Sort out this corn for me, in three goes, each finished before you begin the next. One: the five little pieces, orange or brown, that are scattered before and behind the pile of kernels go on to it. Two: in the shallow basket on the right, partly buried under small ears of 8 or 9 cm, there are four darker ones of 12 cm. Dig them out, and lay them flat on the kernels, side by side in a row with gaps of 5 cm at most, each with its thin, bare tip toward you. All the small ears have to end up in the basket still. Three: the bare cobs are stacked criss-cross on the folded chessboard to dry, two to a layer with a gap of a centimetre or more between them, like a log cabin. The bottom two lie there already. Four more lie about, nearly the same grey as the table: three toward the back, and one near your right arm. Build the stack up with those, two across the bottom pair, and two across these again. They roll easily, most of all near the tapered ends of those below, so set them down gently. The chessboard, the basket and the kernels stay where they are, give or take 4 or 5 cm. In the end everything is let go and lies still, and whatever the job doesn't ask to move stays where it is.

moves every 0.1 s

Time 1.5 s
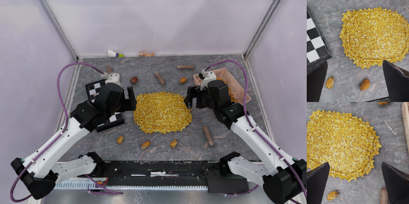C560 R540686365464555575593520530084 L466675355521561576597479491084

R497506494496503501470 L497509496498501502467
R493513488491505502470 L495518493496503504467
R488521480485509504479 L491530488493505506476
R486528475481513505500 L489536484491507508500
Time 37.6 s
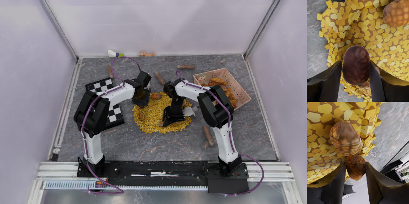C560 R509733348482588456510457410031 L478731380510593535597499477039

R496493507503503503490 L497504502
R496493507503503503490 L497503501
R497493507503502503490 L497501502
R498493504 L497500501
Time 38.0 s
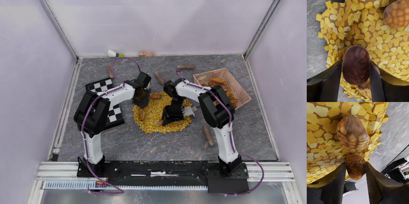C560 R508733351479589460509460409031 L478732381510593536597498477039

R501494499 L497500501
R502495496 L496500501
R502497495 L496500501
R502499495 L497500500
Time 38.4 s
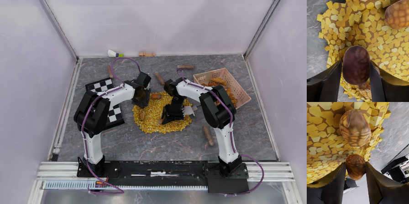C560 R507731351478589460509461408031 L478732381509593536597499477039

R502499495 L497499500
R502499496 L498499501
R501500497 L498499501
L498499501
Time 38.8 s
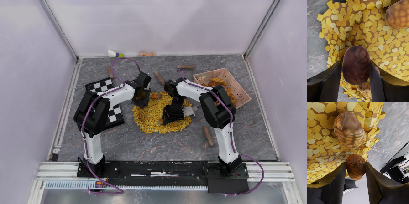C560 R508731350479589459508459409031 L478732381509593536597499478039

hold
hold
hold
hold
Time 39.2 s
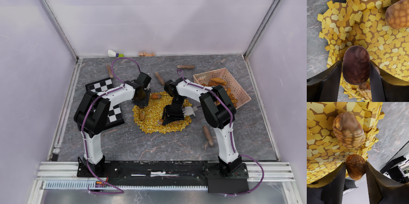C560 R508731350479588459508459409031 L478732381509593537597500478039

R500500500500499500514 L500499500500500501514
R500500500500499500513 L500499500500500501513
R500500501500499500512 L500499500500500501512
hold
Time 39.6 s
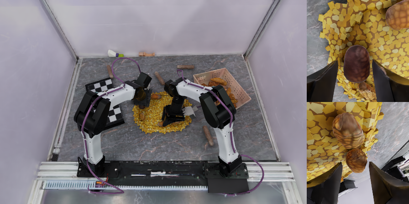C560 R508731350479588458509459409043 L478732381508592537598501478051

hold
R499501502
R499501502
R499491503502501501500 L501488499
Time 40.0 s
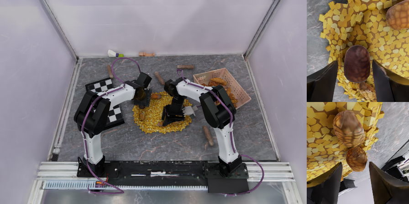C560 R508731350479588458509460409043 L478732381508592537598501478051

R499481503503501503500 L500477499
R500468505505501505500 L501462499
R499455507507501507500 L503448503
R504454512512496510500 L502439506503498497500
